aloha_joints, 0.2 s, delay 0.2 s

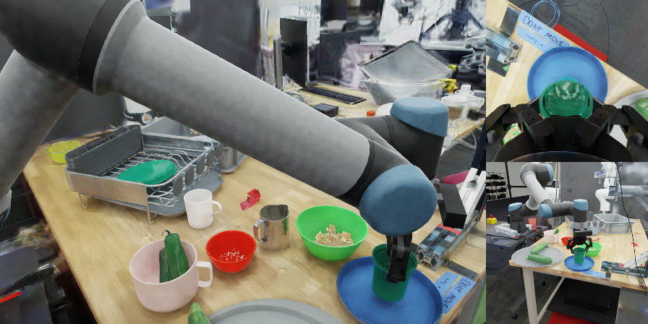R joints -218 -45 76 -121 -90 23, 667 -341 80, 0 1 -100, -87 -50 -1, 69. Camera 180 -547 521, 55 72 -42, 77 -63 -5
[-3.796, -0.781, 1.327, -2.116, -1.567, 0.393, 0.81]

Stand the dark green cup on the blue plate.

[-3.796, -0.764, 1.334, -2.136, -1.568, 0.393, 0.41]
